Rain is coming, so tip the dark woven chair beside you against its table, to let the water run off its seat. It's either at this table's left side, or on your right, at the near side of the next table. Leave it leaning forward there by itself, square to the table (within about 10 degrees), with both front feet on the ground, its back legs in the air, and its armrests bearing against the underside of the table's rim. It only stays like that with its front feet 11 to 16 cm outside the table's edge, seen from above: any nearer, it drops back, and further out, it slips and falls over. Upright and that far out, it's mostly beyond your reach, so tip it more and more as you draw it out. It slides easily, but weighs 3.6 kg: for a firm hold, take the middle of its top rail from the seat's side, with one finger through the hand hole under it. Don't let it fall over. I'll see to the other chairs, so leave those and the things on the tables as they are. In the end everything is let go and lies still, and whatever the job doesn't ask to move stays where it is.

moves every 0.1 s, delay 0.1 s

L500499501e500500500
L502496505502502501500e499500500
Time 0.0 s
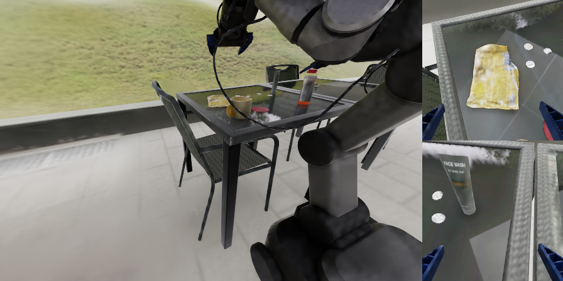C530 R644528507449558563579503561102e701484400 L512500428494557582599497510102e555491327

L504492510504504503500e498500500
L506489514506506504500e496499500
L508485518509507504500e495499499
L510482521510508505500e494499500
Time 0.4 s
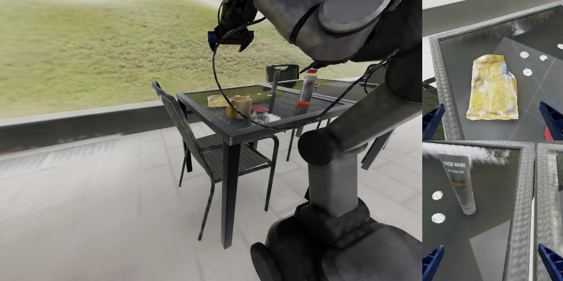C530 R644528507449558563579503561102e701484400 L514496432496551586600501504102e553490327

L512479523511508506500e493499500
L512475524513509507500e492498500
L513473524515509507500e491498500
L512471524516507507500e490498500
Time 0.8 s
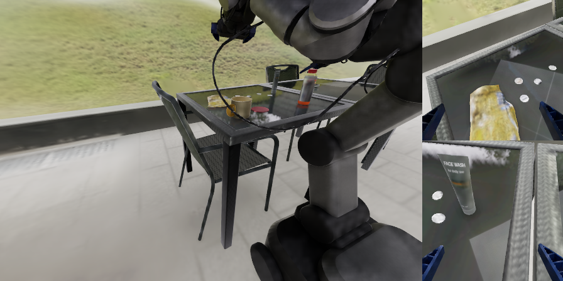C530 R644528507449558563579503561102e701484400 L518488441503537593599510493102e551490327

L512470522516506507500e489497500
L510469520516505507500e488497500
L507470518516503506500e488497501
L503471516516501506500e488496501
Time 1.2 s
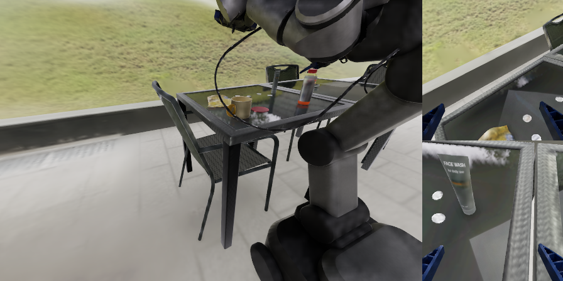C530 R644528507449558563579503561102e701484400 L523473451508510599596525489102e546488327

L498474514516499505500e487496501
L493477512515496504500e487496501
L488483510512493503500e487495500
L483489508510491503500e487495501
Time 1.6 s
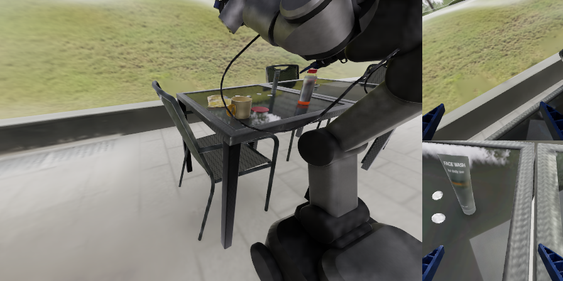C530 R644528507449558563579503561102e701484400 L520461456503487599594534501102e541487327

L478496506507489503500e487495501
L473504505504487502500e487494501
L470510503502485503500e487494501
L467519500498483502500e487493500
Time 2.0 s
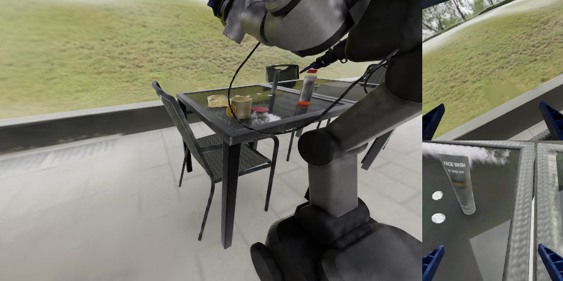C530 R644528507449558563579503561102e701484400 L509460458486477596590537522102e536485327

L466526497494482503500e488493500
L463535494491482502500e489494501
L464539490489482503500e489494501
L465542485487482503500e489493500
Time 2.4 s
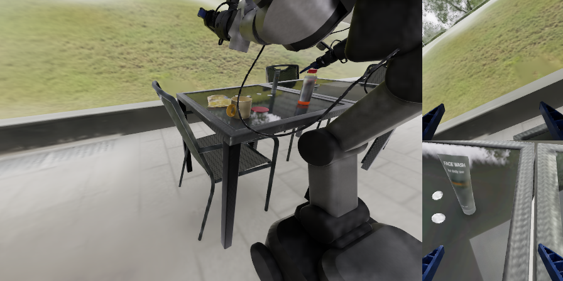C530 R644528507449558563579503561102e701484400 L493472456460485590579545542102e531482327

L468545482484483503500e490493500
L469547478482484504500e490493501
L472546474481485504500e491493501
L474545471480485504500e491494501
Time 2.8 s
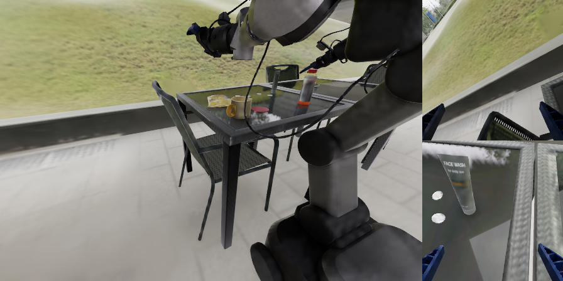C530 R644528507449558563579503561102e701484400 L479491447438502579563561548102e527479327

L478542469481487503500e492494501
L481538468481489503500e493494500
L483534468481490503500e493495500
L486529469482491503500e494495501
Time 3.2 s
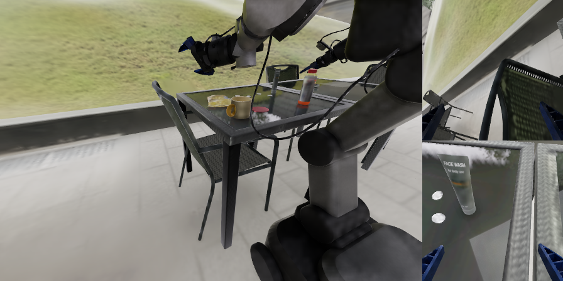C530 R644528507449558563579503561102e701484400 L469508433424519562551577539102e524477327

L488524472484492503500e495496501
L491519475487493502500e496497501
L493515480490495501500e496497500
L495510486493497501500e497498500
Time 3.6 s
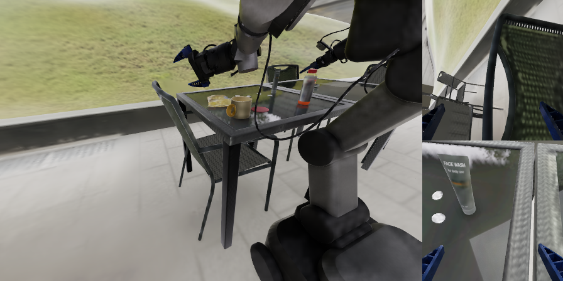C530 R644528507449558563579503561102e701484400 L465518421417529547544586526102e522475328

L497505492495498501500e498499500
L499502497e499499500
hold
hold
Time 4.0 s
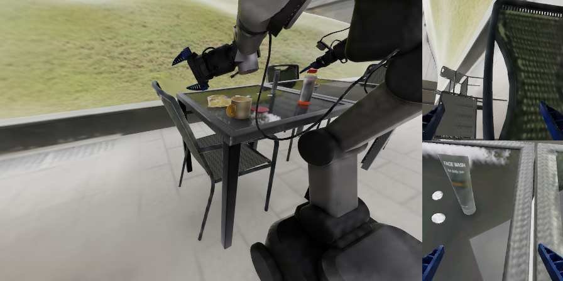C530 R644528507449558563579503561102e701484400 L464520418415530543543588522102e521475328

hold
hold
L494502501500499499460
L488504501499498498460
L485502501499497499460
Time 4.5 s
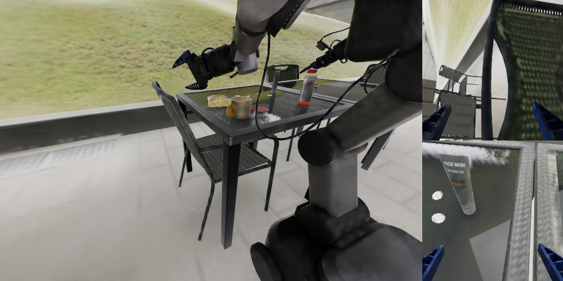C530 R644528507449558563579503561102e701484400 L462521418415532542544587522078e521475329

L487501501499498499474
L488503501499498498487
L486503501499497499500
L485502502499497499500
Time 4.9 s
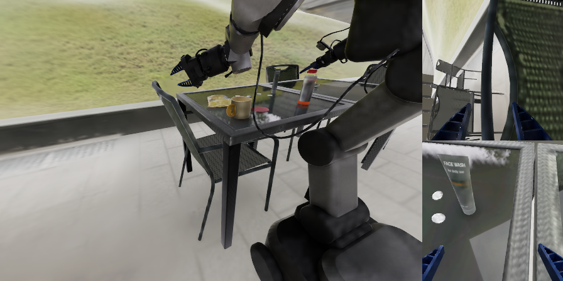C530 R644528507449558563579503561102e701484400 L457522418414535538545587522044e519474331

L486503502499498498500
L486503502499498498500
L489501501
L490501502499498499500
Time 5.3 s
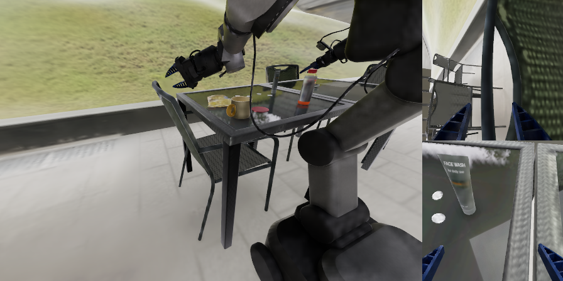C530 R644528507449558563579503561102e701484400 L451524419414538535546586522044e517474334

L488503502
L486503503499498499500
L486504502499498499500
L485502503499498499500
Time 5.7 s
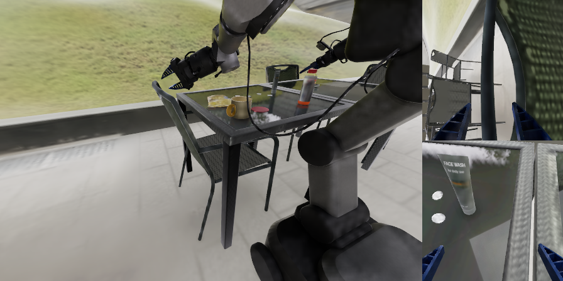C530 R644528507449558563579503561102e701484400 L446526419414540532547585522044e516474337

L490502501
L490501503
L488504503500499499500
L487505504
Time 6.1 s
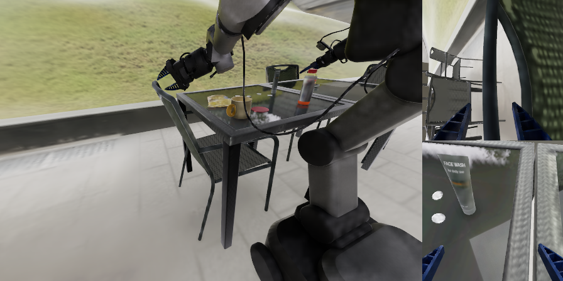C530 R644528507449558563579503561102e701484400 L442527420414541529548585521044e515474340

L487505505
L488506504
L492504503500499500500
L492504503
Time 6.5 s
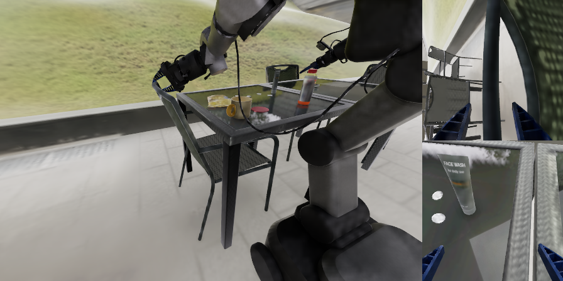C530 R644528507449558563579503561102e701484400 L436529421414541529548585522044e514474344

L491505504
L490505504
L492504505
L495503504
